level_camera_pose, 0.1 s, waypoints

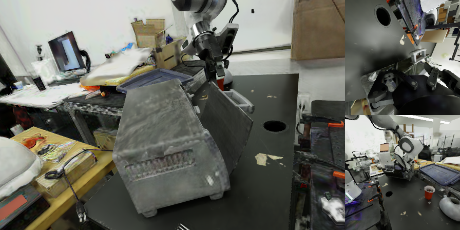R 101 230 583, 6 70 -71, 12 -71 -69, 88. Camera 427, -10 47 88, 98 21 0
R525557396506570429512429431088

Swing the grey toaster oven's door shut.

R520550397507570429509429431088
